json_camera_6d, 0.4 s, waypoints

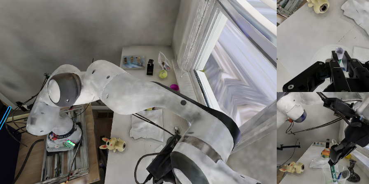R 69 279 534, -41 25 88, 69 -54 48, 16. Camera 720, 0 -63 -77
{"arm": {"position": [0.069, 0.279, 0.534], "rotation": [-0.598, -0.800, -0.047, 0.690, -0.544, 0.478], "gripper": 0.016}}

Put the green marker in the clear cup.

{"arm": {"position": [0.061, 0.281, 0.538], "rotation": [-0.622, -0.782, -0.045, 0.679, -0.566, 0.467], "gripper": 0.000}}
